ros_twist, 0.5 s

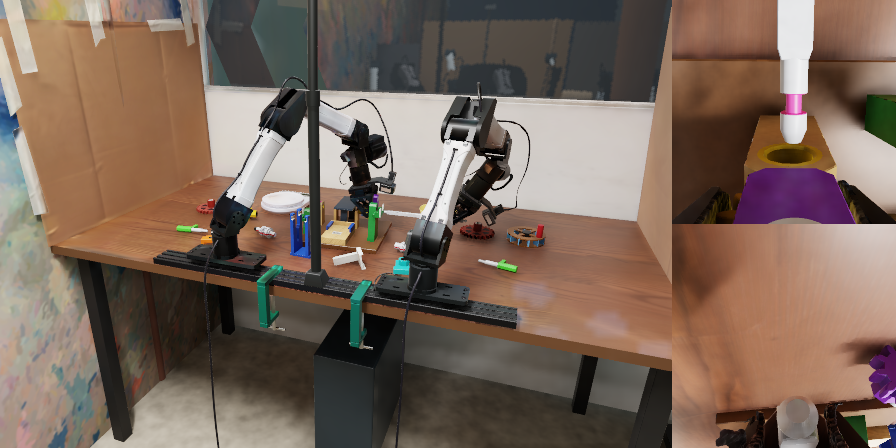R 384 -261 76, -7 52 -85, -100 -5 5, 21. L 374 -15 69, 1 -25 -97, -100 -6 0, 46. Camera -982 -405 575, 88 32 -36, 34 -94 0

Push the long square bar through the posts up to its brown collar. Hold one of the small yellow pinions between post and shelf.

right_twist: {linear: {x: 0.001, y: 0.000, z: -0.001}, angular: {x: -0.05, y: 0.00, z: 0.00}}
right_gripper: {position: 0.000}
left_twist: {linear: {x: 0.001, y: 0.000, z: 0.000}, angular: {x: -0.01, y: -0.01, z: 0.00}}
left_gripper: {position: 0.000}
